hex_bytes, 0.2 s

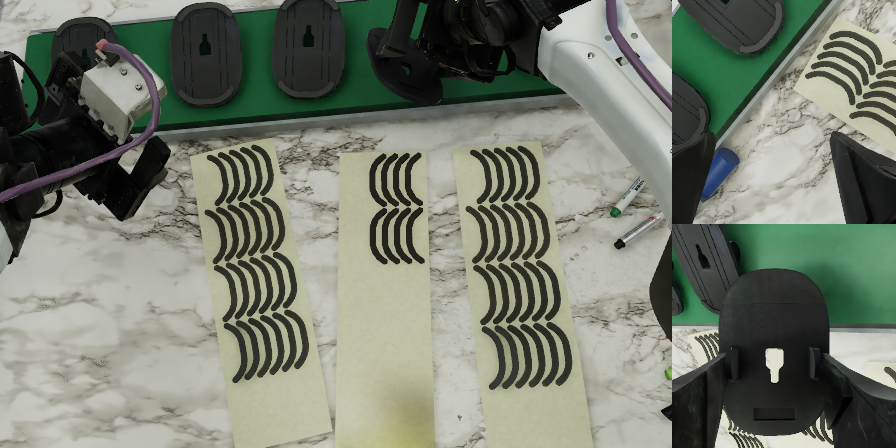R 19 723 494, -38 76 52, 86 50 -9, 64. L -284 725 403, 44 62 65, 68 25 -69, 86. Camera 852, -9 92 38, 100 9 0

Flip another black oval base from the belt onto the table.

75D7957A08896F49816BA88A8C68767A49588BA000
